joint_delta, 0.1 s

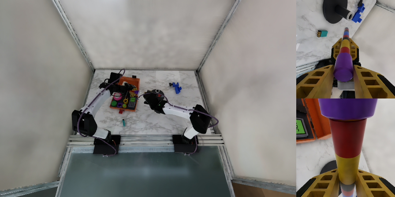R joints 56 91 57 -1 33 -39, 329 -3 178, 84 24 -48, 54 -37 75, 21. L joints -15 84 70 -40 46 -72, 306 85 238, 18 -81 -55, 56 -38 74, 27. Camera -172 13 969, 50 -2 -87, -1 -100 2

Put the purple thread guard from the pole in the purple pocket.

R498501501498500501479 L527456552366495564497
